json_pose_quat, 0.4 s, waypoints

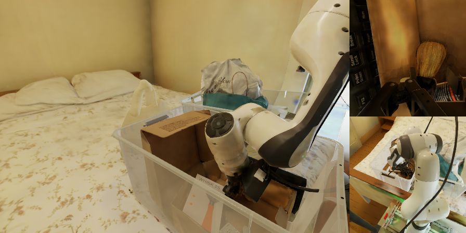R 362 297 -26, -3 -48 -88, 1 88 -48, 48. Camera 176 765 449, 69 -59 -41, -66 -75 -2
{"arm": {"position": [0.362, 0.297, -0.026], "rotation": [0.015, -0.010, -0.968, 0.249], "gripper": 0.048}}

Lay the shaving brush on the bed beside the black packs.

{"arm": {"position": [0.363, 0.293, -0.031], "rotation": [0.006, -0.015, -0.970, 0.244]}}
